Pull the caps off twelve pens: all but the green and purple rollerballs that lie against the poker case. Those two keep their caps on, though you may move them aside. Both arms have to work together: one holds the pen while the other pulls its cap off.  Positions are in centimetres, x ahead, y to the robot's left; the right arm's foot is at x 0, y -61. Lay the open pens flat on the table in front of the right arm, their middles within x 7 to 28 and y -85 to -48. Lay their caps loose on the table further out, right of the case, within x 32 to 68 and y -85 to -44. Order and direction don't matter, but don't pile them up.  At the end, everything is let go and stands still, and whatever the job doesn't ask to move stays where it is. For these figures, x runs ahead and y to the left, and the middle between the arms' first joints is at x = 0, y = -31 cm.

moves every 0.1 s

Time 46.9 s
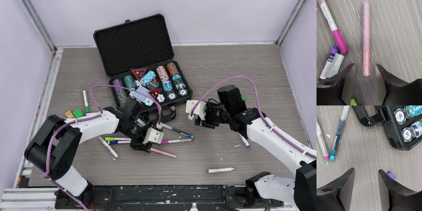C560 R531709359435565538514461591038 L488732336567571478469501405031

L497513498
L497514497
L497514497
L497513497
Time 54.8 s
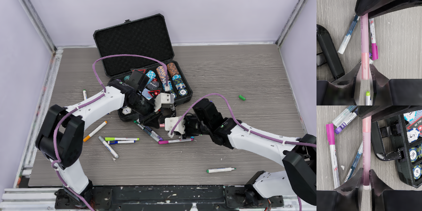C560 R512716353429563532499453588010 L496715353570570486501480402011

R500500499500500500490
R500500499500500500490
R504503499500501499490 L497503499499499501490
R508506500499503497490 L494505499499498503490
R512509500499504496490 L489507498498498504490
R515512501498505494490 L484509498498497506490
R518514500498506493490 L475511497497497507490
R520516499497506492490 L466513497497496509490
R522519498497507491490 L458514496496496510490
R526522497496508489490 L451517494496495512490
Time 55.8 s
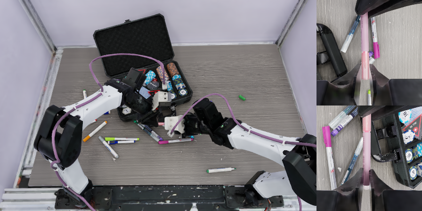C560 R511715354428560534500451587010 L494713354572568487500481402011

R530526495494508487490 L447521491494495514490
R535530495493509485490 L445524490494494516490
R544526493492509489490 L476518494495494511490
R549520491493509493490 L511510498499495505490
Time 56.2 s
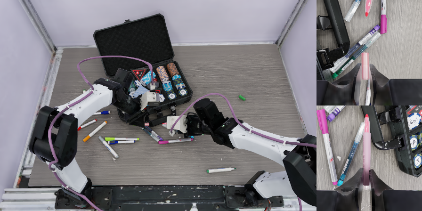C560 R517718355435566537502453588010 L481718356565575490510479403011

R542516491494507495490 L519506498499496502490
R538514488493507497490 L529505506501493500490
R534516486491507498490 L534505513501490500490
R540519483488510498490 L542505519502488499490
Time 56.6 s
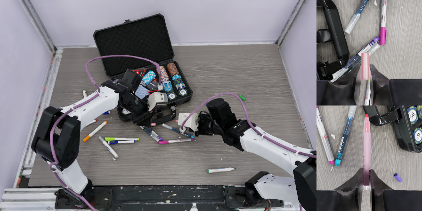C560 R528718356440567543512454588010 L487718356564576493512481403011

R534518484489509499490 L538506517502490499490
R529517483488509500490 L539505519503489499490
R527518481487510501490 L539504521503487499490
R531519480486512502490 L546503525504486498490
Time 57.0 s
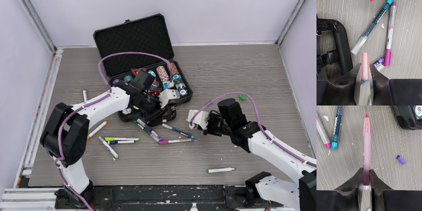C560 R539718356446569548524458587010 L500718360565576501520484403011

R526518482488510502490 L540503520503489498490
R527518481487511503490 L540504520503488498490
R528519480486512504490 L541503522503487498490
R529519480486513505490 L543502523504487498490
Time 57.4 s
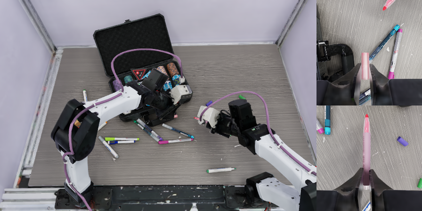C560 R548718355450569552538463585010 L511718365565576508528487405011

R532518480486515505490 L547503522505487498490
R531518479486515506490 L547503522505487498490
R527518479486514506490 L541503521504488498490
R527519478486514507490 L542502522504487498490
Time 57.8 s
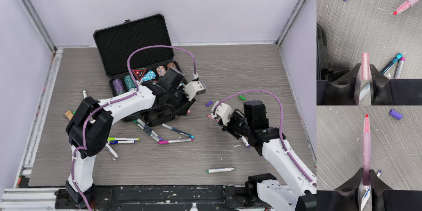C560 R559719354457570557554469578010 L523718370564575517535491407011

R526519478487514509490 L543503522504486498490
R523519478487512509490 L540503520504487498490
R524518479488513509490 L543504519504488498490
R522517479488513510490 L543505519504487499490
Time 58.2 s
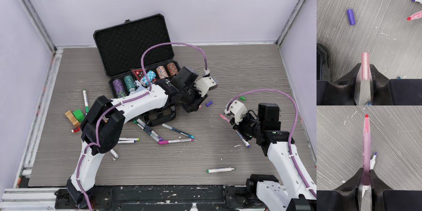C560 R569719353463570561569476569010 L535718376563573525543494410011

R519517480489512510490 L540504519504488499490
R522516480489513511490 L539510516503487500490
R521516479490513512490 L537516514502487501490
R516516480491511512490 L531518513502488501490
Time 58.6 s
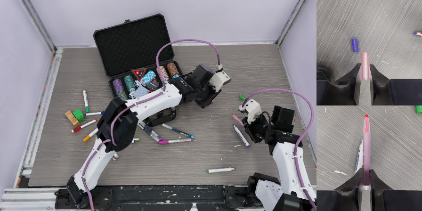C560 R580720351471570565582483555010 L548717382562570535550498413011

R518518482492512513490 L527529511501489502490
R516519483492511513490 L520535508500490502490
R510519485493508512490 L516530507500491501490
R504525486494505510490 L510529504500493501490
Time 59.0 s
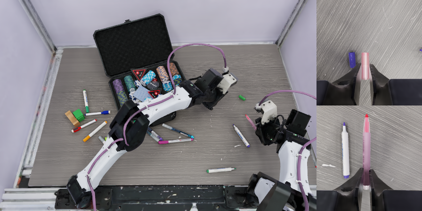C560 R589722349477571567591491541010 L553725384558572538555500416011

R496527488495501508490 L508524501500495500490
R495528490497500507490 L508518502501496498490
R498526492498500506490 L509518502501496497490
R497519494499499505490 L509516501501497497490
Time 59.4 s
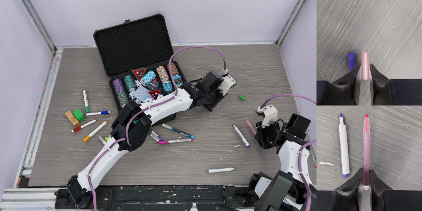C560 R590728347476572565593496538010 L554728384558572539556500417011

R495516496500498504490 L508519500501497498490
R492515496500497504490 L506522499500497499490
R491518494499497504490 L505525498
R490520493498497505490 L505526497
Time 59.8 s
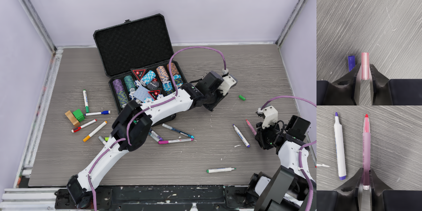C560 R591731347477571566593496537010 L554729385558571540556500417011

R491519493498497504490 L504526497
R491517494499497504490 L505524498
R491513494499497504490 L505521498
R491511494499497504490 L505519498
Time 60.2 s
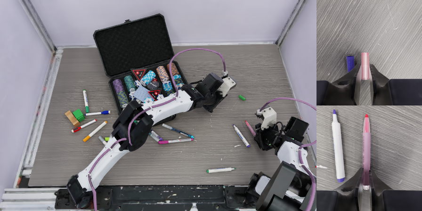C560 R591733348476571566593496537010 L554731385558571540556500417011

R491509493498497504490 L505517497
R490509492498497505490 L505516497
R490510491498497505490 L504516497
R490510491498497505490 L504516497
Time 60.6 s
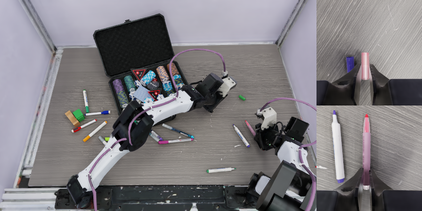C560 R591733347475571566593497538010 L555732385558571540557500418011

R490509492498497504490 L503515497
R493505495498498503490 L503511498
R496502498 L502504500
R498501499
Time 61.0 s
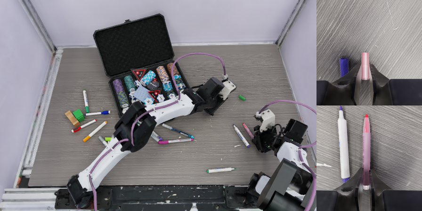C560 R589735346472571565592499539010 L556735384557571541558500419011

R498501499
R499500499
hold
R500500499500501500514 L499500501500500500514
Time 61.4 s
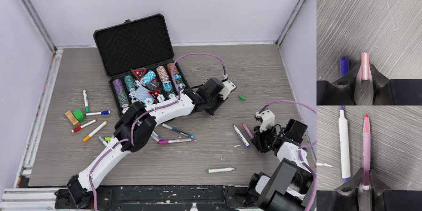C560 R589735346472571565592500540010 L556735384557571541559500419011

R501500499500501500510 L499500501500500500510
R501500500500500500509 L499500501500500500509
hold
hold
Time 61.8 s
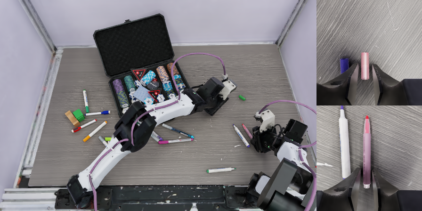C560 R589735346472571565592500540020 L556735384557571541559500419021

hold
R500483500 L498484499
R499467500 L498467498
R489448500499503504500 L492445496
R479437502498507507500 L487423494
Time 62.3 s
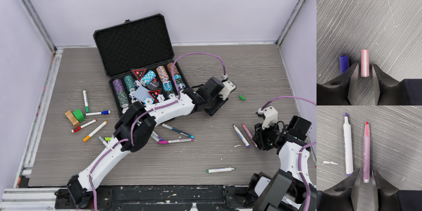C560 R588725347472569566592499539020 L554734383555573540559500419021

R478457497496507509500 L490425496
R469478491491510514500 L485420496503500496500
R467493488488515518500 L477428496503500496500
R469496491489514516500 L474446494
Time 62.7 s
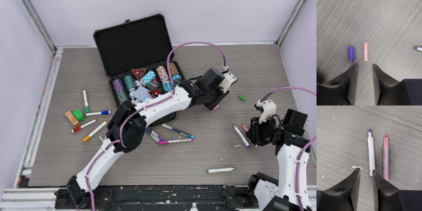C560 R579717346467568565592510537020 L552719382557571541559500419021

R471495495491515515500 L463460494
R475497497492517514500 L457471494501499500500
R482501498493515511500 L464479494
R485503499494515509500 L467475497503500497500
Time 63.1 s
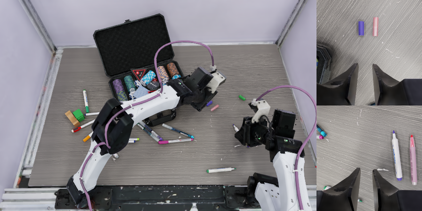C560 R568714343462567564592526528020 L539716378552575540561500421021

R490501503496515508500 L469472500505501495500
R490499505498513507500 L467476497505501495500
R490498506499512507505 L464474498505501495500
R490498507500512506505 L465474500506501494500
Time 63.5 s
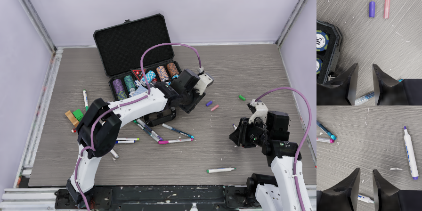C560 R563715342460566563591535520023 L527716376551576542563500423021

R489497507500511506500 L463476498505502494500
R489497507501512506500 L461479497505502495505
R489496508501512506500 L461479497505502495505
R489496508501513507500 L462481496505502495500
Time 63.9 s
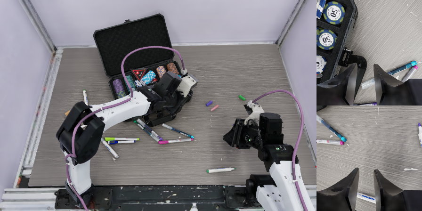C560 R557715341458565564589542515024 L512716374550575543565500424025

R489496509501513507506 L462482495505502495500
R489495510502513507506 L461483496505502496500
R489495510502513507505 L461485495504503496500
R488494511503513507500 L460486495504503496500
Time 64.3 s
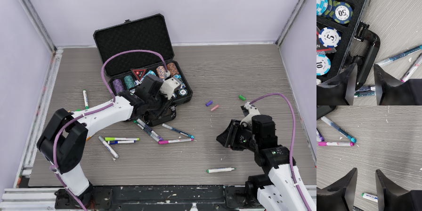C560 R552715340457564564587548511030 L500716372550574545567500426025

R488494512503514508500 L460487494504503497500
R488493512504514508500 L460488493504503497500
R489492513504514508506 L461489493504503497506
R489491513504514508506 L460490492504504497506
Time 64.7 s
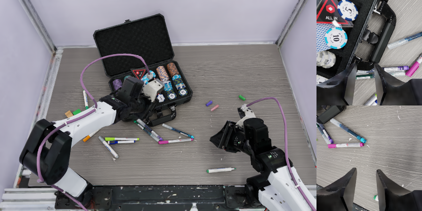C560 R546715339455561565583555505034 L484716370549574547569500428029

R489491513504514509500 L460492492503504498505
R488491513505514509500 L460492491503504498500
R488491513505515509500 L461493490503504498500
R488490514505515509500 L460496487502505499500
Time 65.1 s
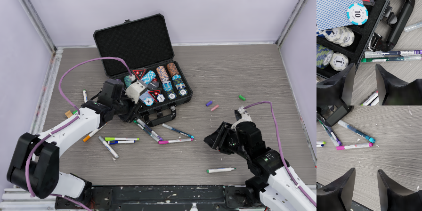C560 R540715338454559567579561500036 L469715369548572550571501430031

R489489515506515509506 L459498486501505499500
R490489516506515509506 L459499484500505500500
R491491515505514509500 L459501483499505500500
R491491515505514508500 L460501481499506499500
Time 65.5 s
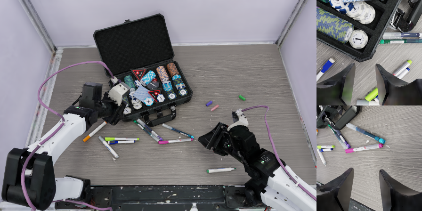C560 R536714338454555570575566496041 L454715367546571553574502432031

R492491514505514508500 L461502481498507499500
R492490514505513508500 L462502480498507499500
R493490514505513508500 L464503479498507499500
R494491514506513507500 L468503479499507498500
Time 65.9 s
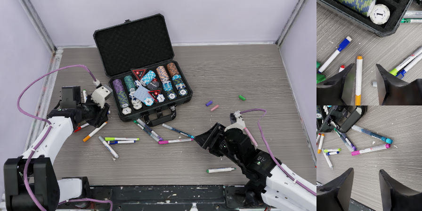C560 R532714338455553572571570493041 L439716365544572554575503434031

R494491513506511507500 L474503479499508498500
R497491513505510505500 L487501483499508497500
R499490514505510505500 L493503485499509497500
R499490513505510505500 L496505486499508497500
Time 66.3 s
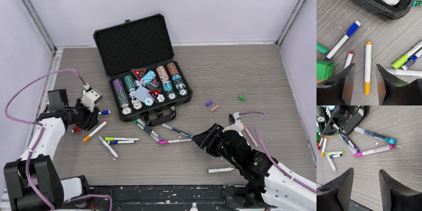C560 R530714338456552573569572490041 L431717362544572554574504433031

R497490511505509505500 L495506487498506496500
R497490511505509505500 L496508487498505496500
R499491511505508504500 L500506488498505496500
R500492511505508504500 L504507490498505496500
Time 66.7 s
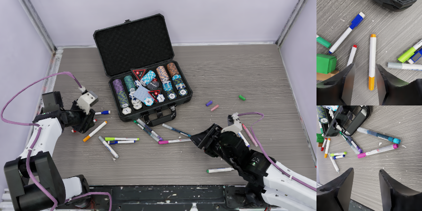C560 R529713338456550574567574489041 L427719361544572553574504433031

R501492511505508504500 L507507491498505496500
R500493510505508503500 L509509492498505495500
R500493510505507503500 L508509493499505495500
R500493510505507503500 L507506496500504496500
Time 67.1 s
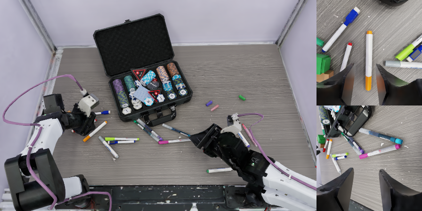C560 R528713339456549575566575489041 L427723359545573551573502432031

R501493510505507503500 L506502498501504496500
R502493510504507503500 L506499499502504496500
R503494509504507502500 L506497499502504496500
R503494509504507502500 L506497498501503496500
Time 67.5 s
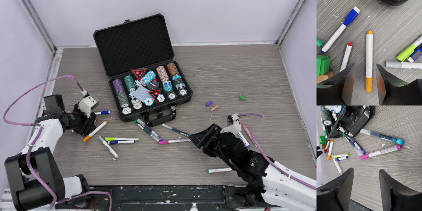C560 R528713339456548576565575489041 L427723360545573551573502432031

R503494509504506502500 L506497498501503496500
R503495508504505501500 L506498497500503496500
R503496506503504501500 L505498497500503497500
R502497504502503500500 L504499497500502498500
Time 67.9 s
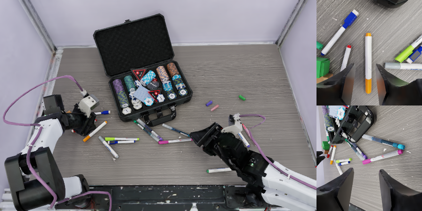C560 R528711341459545579563577489041 L428723360548571551572502430031

R501499502 L503500497
L502501497
L501501497
L500501497
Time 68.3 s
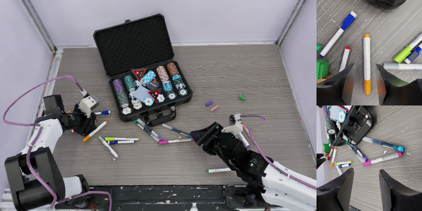C560 R528711341460545580563577488041 L429723360549571551571501430031

L500501498
hold
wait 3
L506507507
L512514512
